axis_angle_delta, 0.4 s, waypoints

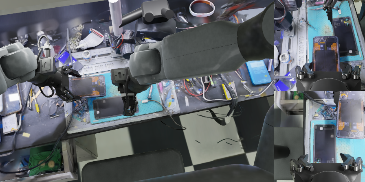R 392 -4 51, 0 27 -96, 100 4 1, 89. L 467 127 63, 5 -43 -90, -99 6 -8, 77. Camera 114 -9 958, 32 -6 -94, -17 -98 0

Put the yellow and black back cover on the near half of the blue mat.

right position: -1.4 -8.0 3.1; rotation: 0.98 0.11 -0.15 9.7; gripper: 8.9
left position: 1.4 -7.2 -1.3; rotation: 0.22 0.97 -0.13 1.1; gripper: 3.6
